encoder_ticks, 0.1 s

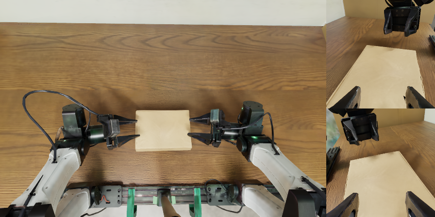R joints -1 73 21 6 -80 -42, 216 -89 152, 15 98 -13, 98 -16 -10, 46. L joints 3 70 21 -1 80 50, 212 98 152, 18 -97 -14, -98 -18 0, 46. Camera 60 29 788, 33 -4 -94, -1 -100 3
2033,2883,2286,2120,1141,1573,46,2084,2843,2285,2041,2962,2615,46

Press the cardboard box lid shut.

2018,2842,2341,2042,1117,1489,70,2104,2809,2342,1969,2985,2707,70
